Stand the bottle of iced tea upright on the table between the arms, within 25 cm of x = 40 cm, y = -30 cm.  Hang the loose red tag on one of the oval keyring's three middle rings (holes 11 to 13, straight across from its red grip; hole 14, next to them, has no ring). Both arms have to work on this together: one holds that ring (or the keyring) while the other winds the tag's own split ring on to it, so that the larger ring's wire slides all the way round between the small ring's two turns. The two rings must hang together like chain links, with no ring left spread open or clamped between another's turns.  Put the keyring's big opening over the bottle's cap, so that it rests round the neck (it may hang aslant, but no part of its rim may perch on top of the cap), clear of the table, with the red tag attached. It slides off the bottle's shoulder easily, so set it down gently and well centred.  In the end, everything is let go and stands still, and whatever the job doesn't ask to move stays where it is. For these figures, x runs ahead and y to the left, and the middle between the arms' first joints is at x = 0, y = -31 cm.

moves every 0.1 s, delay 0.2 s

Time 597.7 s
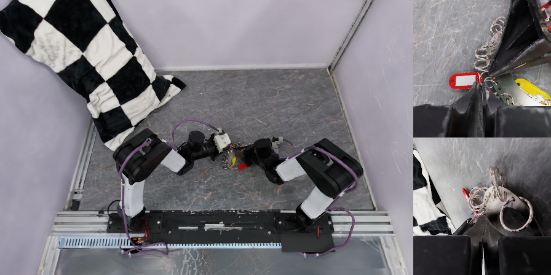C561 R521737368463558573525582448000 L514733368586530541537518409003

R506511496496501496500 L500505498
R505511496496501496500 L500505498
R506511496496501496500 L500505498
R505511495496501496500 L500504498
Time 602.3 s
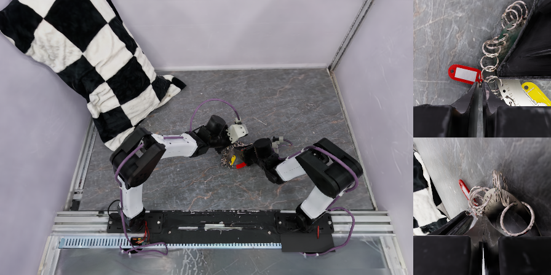C561 R521737368464557573524582448000 L515734372564566538537517408003

R504511494496500497500 L503501494494500507500
R504511494495500497500 L503501494496500503500
R504511494495500497500 L503501495
R504510494496500497500 L504500496
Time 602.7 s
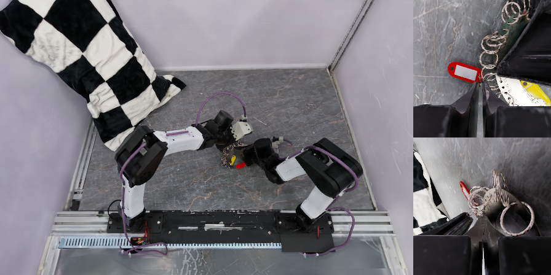C561 R521737368464557573524582448000 L515734372555576534536514408003

R504510493496500497500 L505500496
R504511493496500497500 L505500496
R504511494496500497500 L505500496
R504510494496500497500 L505500496
R504510494496500497500 L504500496
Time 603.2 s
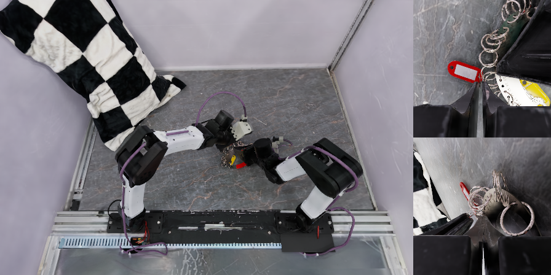C561 R521737368464557573524582448000 L515734372554577534537514408003

R504510494496500497500 L504500496
R505511494496500497500 L504500496
R505511494496500497500 L504500497
R504510494496500497500 L504500497
R504510493496500497500 L504500497
R504510493496500497500 L503500497
R504511494496500497500 L503500498
R504511494495500497500 L502500499
R504511494496500497500 L502500499
R504510494496500497500 L502500499
R504510494496500497500 L502500499
R504511494496500497500 L502500499
R504511494495500497500 L502500499
R504510494496500497500 L502500499
R504510494496500497500
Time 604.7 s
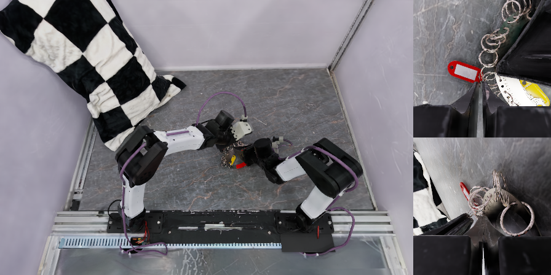C561 R521737368464557573524582448000 L515734371554577534537514408003

R504510493496500497500
R504511494496500497500
R504511494496500497500
R504510494496500497500 L500500500502501497500
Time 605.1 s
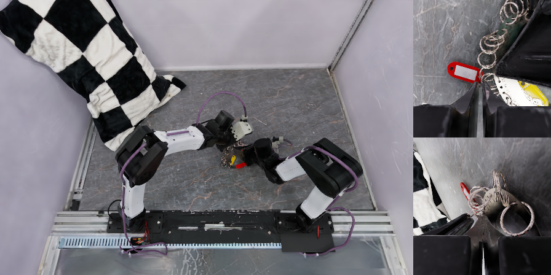C561 R521737368464557573524582448000 L515734371555577533537513408003

R504511494496500497500 L499500500503501493500
R504511494496500497500 L499500500505502489500
R504510494496500497500 L496499498505503487500
R504511494495500497500 L495500498505503486500
R504511494496500497500 L496499499505503486500
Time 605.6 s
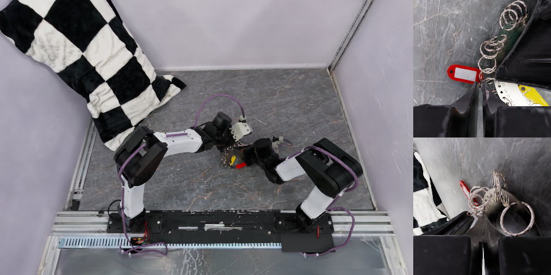C561 R521737368464557573524582448000 L516734372561570536537515408003

R504511494496500497500 L496499499504503487500
R504510494496500497500 L496500499504502488500
R504510494496500497500 L495500499502501492500
R504510494496500497500 L496500499501500496500
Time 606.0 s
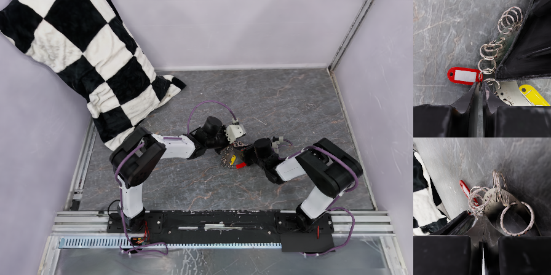C561 R521737368464557573524582448000 L516734372573558537536514408003

R504511494496500497500 L496500500
R504511494496500497500 L496500500
R504510494496500497500 L496500500
R504510494496500497500 L496500500
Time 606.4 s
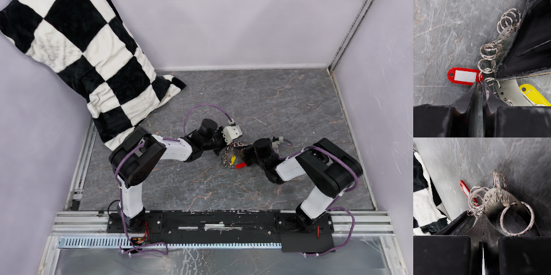C561 R521737368464557573524582448000 L516734372576553538536514408003

R504510494496500497500 L497500500
R504511494496500497500 L497500500
R504511494496500497500 L497500500
R504511494496500497500 L497500500
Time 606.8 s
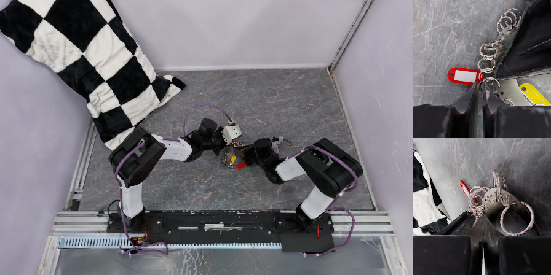C561 R521737368464557573524582448000 L516734371576553538536514408003

R505511494496500497500 L497500500
R504510494496500497500 L497500500
R504511494496500497500 L498500500
R504511493496500497500 L498500500
R504510494496500497500
R504510494496500497500
R504510494496500497500
R504510494496500497500
R504510494496500497500
R504511494496500497500
R504511494496500497500
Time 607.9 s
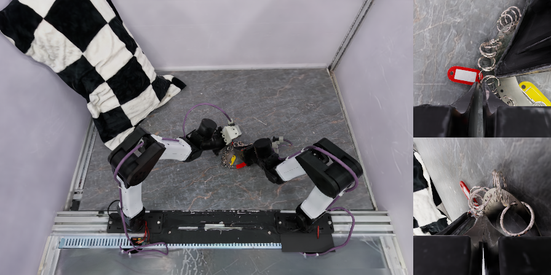C561 R521737368464557573524582448000 L515734371576553537536513408003

R504510494496500497500
R505511494495500497500 L500500500501500497500
R504510494496500497500 L499500500502501494500
R504510494496500497500 L499500500504501489500
R504511493495500497500 L499500501505502486500
R504510494496500497500 L500500501506503484500
R504510494496500497500 L503501502507504483500
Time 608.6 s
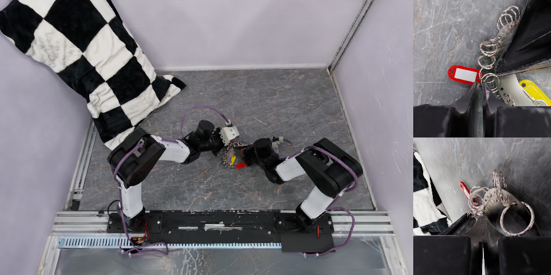C561 R521737368464557573524582448000 L514734371578549539537514408003

R504510494496500497500 L504501504507503483500
R504510494496500497500 L504501504507503485500
R504510494496500497500 L503501502505502489500
R504511494496500497500 L503501502503502493500
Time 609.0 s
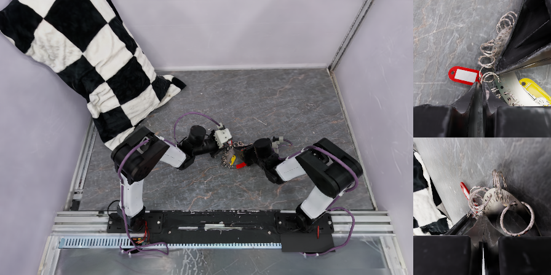C561 R521737368464557573524582448000 L514734371585535539537513408003

R504510494496500497500 L502501502502501496500
R504510494496500497500 L502501502501501498500
R504511494496500497500 L503501502
R504511494496500497500 L503501502
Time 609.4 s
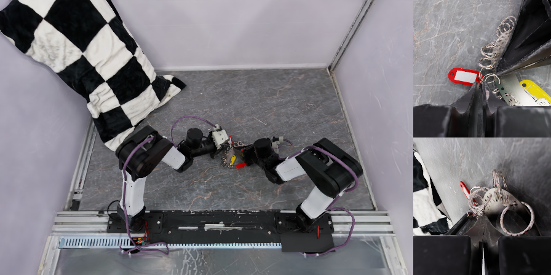C561 R521737368464557573524582448000 L514734371587529539537513408003

R504510494496500497500 L502501502
R504510494496500497500 L502501501
R504510494496500497500
R504511494496500497500
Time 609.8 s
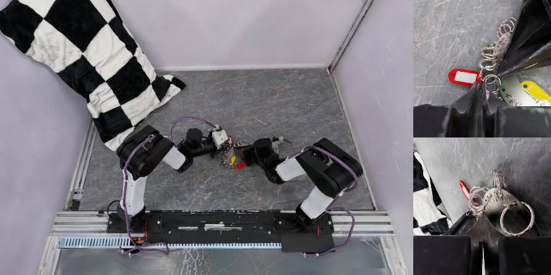C561 R521737368464557573524582448000 L514734371588527539537513408003

R504510494496500497500
R504510494496500497500
R504510494496500497500
R504510494496500497500 L501503499502500501500
R504511494496500497500 L502504497504500501500
R504511494496500497500 L502504497503500502500
R504510494496500497500 L501504497503500502500
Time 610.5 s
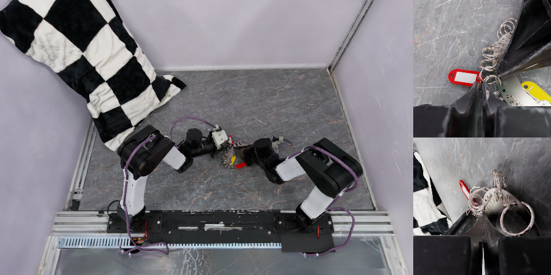C561 R521737368464557573524582448000 L514734371588526539537514408003

R505510494496500497500 L499504498
R504511494496500497500 L499504497
R504510494496500497500 L499504497
R504510493496500497500 L499504497
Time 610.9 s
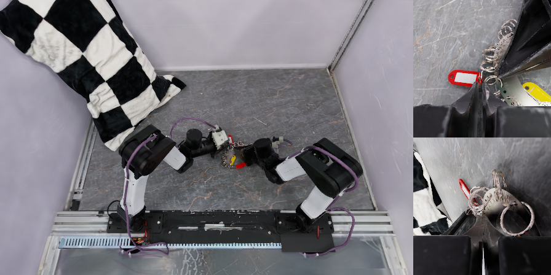C561 R521737368464557573524582448000 L514734372588525540537515408003

R504510494496500497500 L499504497
R504510494496500497500 L499504498
R505511494496500497500 L499504498
R504511494496500497500 L499504498
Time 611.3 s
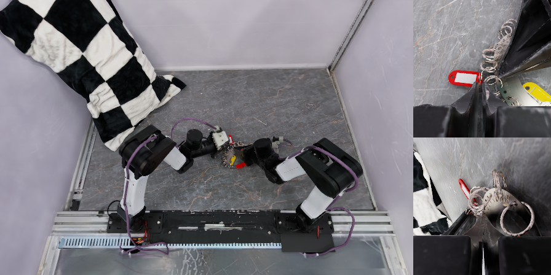C561 R521737368464557573524582448000 L515734372588525540537517409003

R504510494496500497500 L499504498
R504511493496500497500 L499504498
R504510494496500497500 L499504498
R505511494495500497500 L499504498498500501505
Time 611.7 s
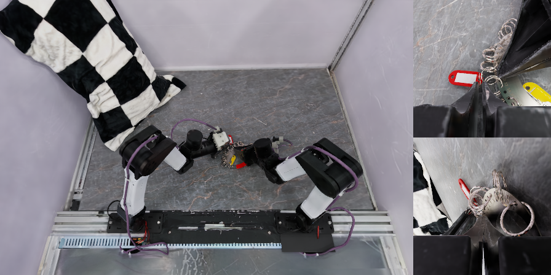C561 R521737368464557573524582448000 L515734372588525541537518409003

R504510494496500497500 L499504498498500501505
R504511494496500497500 L499504498498500501505
R504511493496500497500 L502497498
R504510494496500497500 L502498498
R504510494496500497500 L502498498
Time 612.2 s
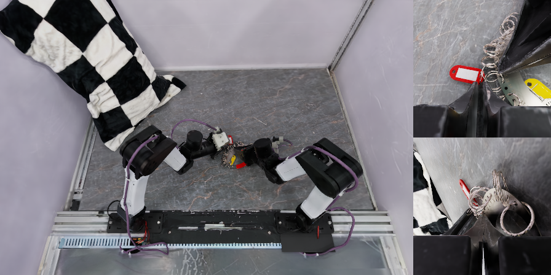C561 R521737368464557573524582448000 L514735372587527542538518409005

R504510494496500497500 L502498498
R504511494496500497500 L502498498
R504511494496500497500 L502498498
R504510494496500497500 L502498498
R504510494496500497500 L502498498
R505511494495500497500 L502498498
R505511494496500497500 L502498498
R504511494496500497500 L502498498
R504511493496500497500 L502498498
R504510493496500497500 L502498498
R504510494496500497500 L502498498
R504510494496500497500 L501498499
R504511494496500497500 L501498499
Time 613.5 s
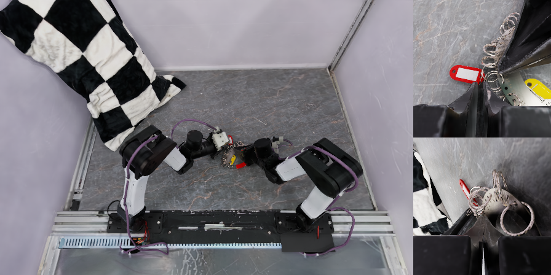C561 R521737368464557573524582448000 L514735372587527542538518409006

R504511494496500497500 L501498499498501503500
R504511494496500497500 L501498500497501508500
R504510494496500497500 L501499500495500514500
R504510494496500497500 L501499501494500518500
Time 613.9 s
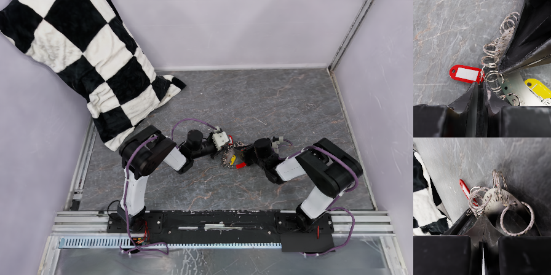C561 R521737368464557573524582448000 L514736372586529541538517409006

R504510494496500497500 L502498501495499521500
R504510494496500497500 L502498501496499522500
R504510494496500497500 L502497501497499522500
R504510494496500497500 L502496501498499522500
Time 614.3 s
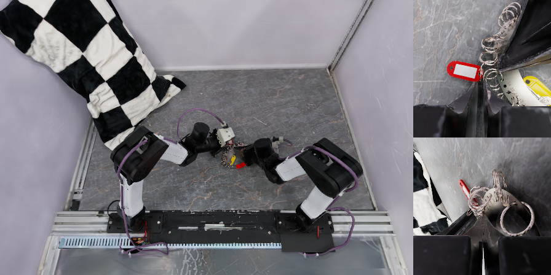C561 R521737368464557573524582448000 L513736372580547537536513407006

R504511494496500497500 L502496501498500522500
R504511494496500497500 L502495501498500522500
R505510494496500497500 L503494502498500521500
R505510494496500497500 L505494506500500521500
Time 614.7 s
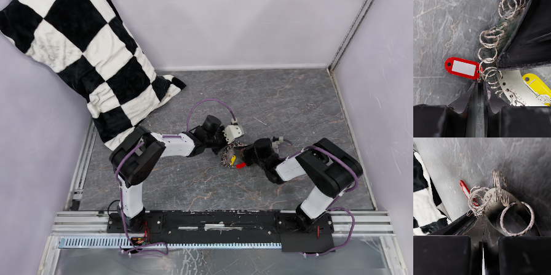C561 R521737368464557573524582448000 L513736371567567533534512407006

R504511494495500497500 L501496514502498522500
R504511493496500497500 L498496520503496522500
R504510493496500497500 L498496520504496522500
R504511493496500497500 L497495522505497522500
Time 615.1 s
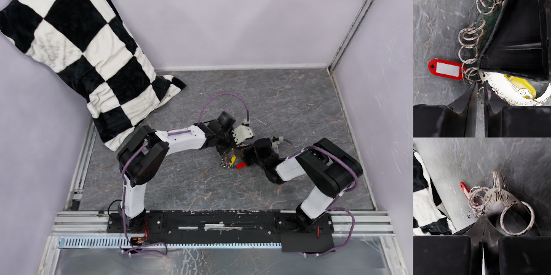C561 R521737368464557573524582448000 L515736366552583522528508404006

R504511494496500497500 L496495524506497521500
R504510494496500497500 L496494525506497519500
R505511494496500497500 L496494525508497513500
R504511494495500497500 L497494525510498508500
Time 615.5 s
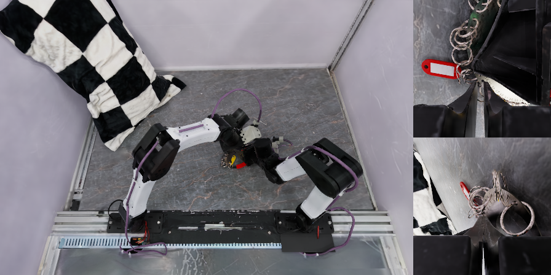C561 R521737368464557573524582448000 L516736365533593516526507404006

R504510494496500497500 L498494525511498503500
R504510493496500497500 L504492528513498500500
R504511493496500497500 L507492529513499498500
R504510494496500497500 L508492529513499498500
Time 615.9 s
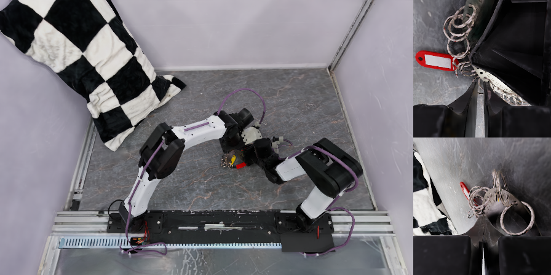C561 R521737368464557573524582448000 L513737364522597513526507404006

R504510494496500497500 L508492527512499497500
R505510494496500497500 L509493524511499497500
R505511494496500497500 L508495519508500496500
R504511494496500497500 L508496513506500496500
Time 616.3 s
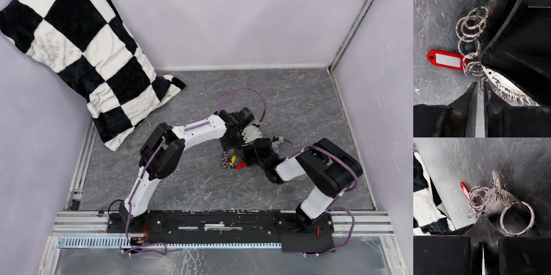C561 R521737368464557573524582448000 L513736367521596518526512404006

R504511493496500497500 L507498508504500497500
R504510493496500497500 L504499505
R504510494496500497500 L502500502
R504511494496500497500
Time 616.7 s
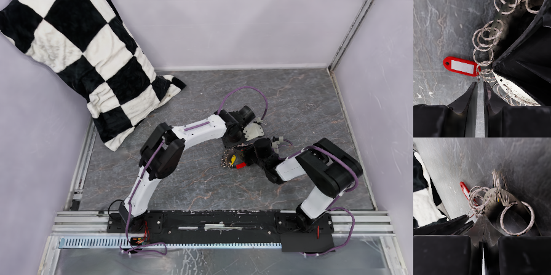C561 R521737368464557573524582448000 L515735371523594524526517405006

R504510494496500497500
R504510494496500497500
R504510494496500497500
R505510494496500497500
R504510494496500497500
R504511494496500497500
R504510493496500497500 L498500498
R504510494496500497500 L498500498
R504510494496500497500 L499501499
R505510494496500497500 L500502499
R504510494496500497500 L500502499
R504511494496500497500
R504510493496500497500
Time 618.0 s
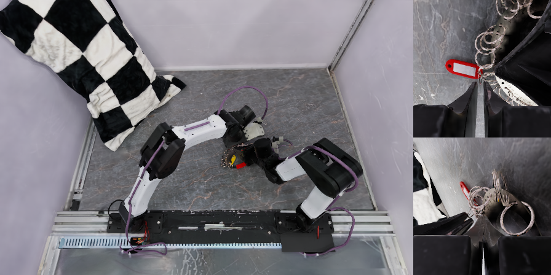C561 R521737368464557573524582448000 L516735371524594524526518405006

R504510494496500497500
R504510494496500497500
R504510494496500497500
R504510494496500497500
R504511494496500496500
R505511494496500497500
R505510494496500497500
R505511494496500497500
R504511493496500497500
R504511493496500497500
R504511493496500496500 L501500500
R504510494496500497500 L502500500
R505510494496500497500
R505510495496500497500
R504510494496500497500
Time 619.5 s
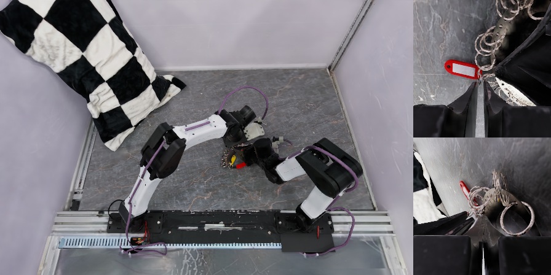C561 R521737368464557573524582448000 L516735372524594524526518405006

R504511493496500497500
R504510493496500497500
R504510494496500497500
R504510494496500497500
R505510494496500497500
R504511494496500497500
R504510494496500497500
R504510493496500497500
R504510494496500497500
R504510494496500497500
R505511494496500497500 L500500500500500500495
R504510494496500497500 L500500500500500500495
R504510494496500497500
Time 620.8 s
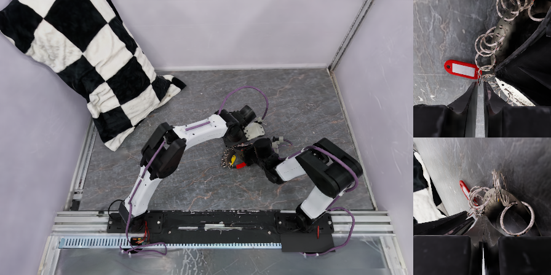C561 R521737368464557573524582448000 L516735372524594524527518405005

R504510493496500497500
R504510494496500497500
R504511494496500497500
R504510494496500497500
R504510494496500497500
R504510494496500497500
R505510494496500497500
R505510494496500497500
R504510494496500497500
R504510493496500497500
R504510493496500497500
R504511494496500497500
R504511494496500497500
R505510494496500497500
R504511494496500497500
R504511494496500497500
R504511493496500497500
R504510494496500497500
R504510494496500497500 L500499500501501496498
R505511494496500497500 L499499500502502492498
R504510494496500497500 L499499500503503487498
R504511494496500497500 L499499499504504483498
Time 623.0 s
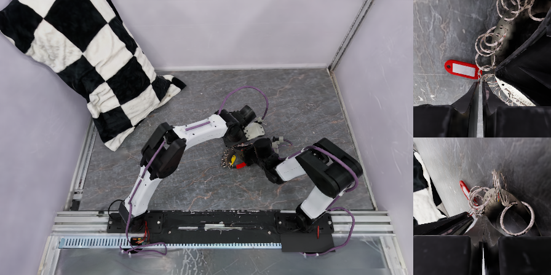C561 R521737368464557573524582448000 L516735372524594524527518405003

R504510493496500497500 L499499499504505481498
R504510494496500497500 L500499499504506480498
R504510494496500497500 L500499499505506480498
R504511494496500497500 L500499499505506480498
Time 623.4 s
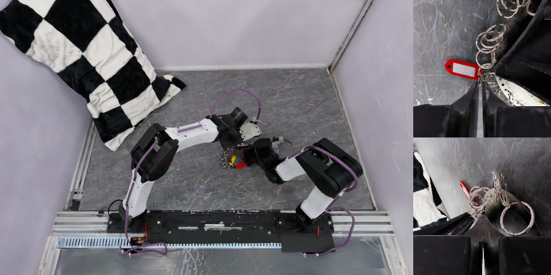C561 R521737368464557573524582448000 L515735371537588528528518406003

R504511494496500497500 L501499500505506481498
R504510494496500497500 L501499500505506483498
R505510494496500497500 L501499500504505488498
R505511494496500497500 L500499499503504493498
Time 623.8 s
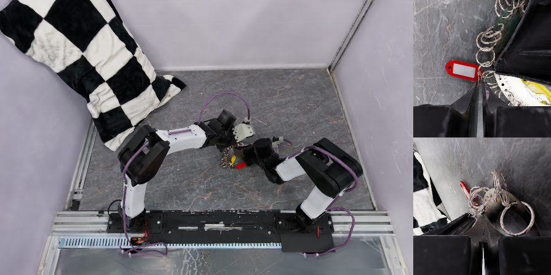C561 R521737368464557573524582448000 L515735371554579530529517406003

R504511494496500497500 L499500498502503496498
R504511493496500497500 L498500498501503498498
R504510493496500497500 L498500497501503498498
R504510494496500497500 L497500497
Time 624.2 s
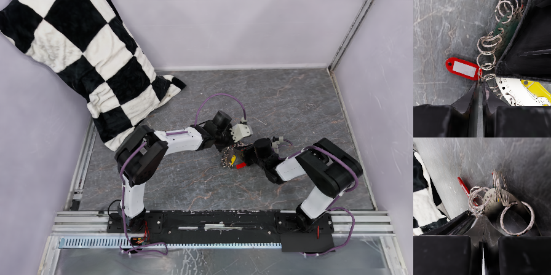C561 R521737368464557573524582448000 L516735372560574531528517406003

R504510494496500497500 L497500497
R504511494496500497500 L497500497
R504510494496500497500 L497500497
R504510494496500497500 L497500497
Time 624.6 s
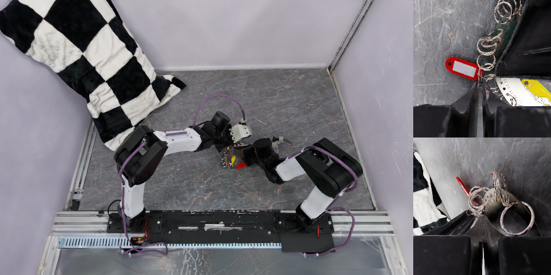C561 R521737368464557573524582448000 L516735372562572531527517405003

R504510494496500497500 L498500498
R504510494496500497500 L498500498
R504510494496500497500
R505511494495500497500
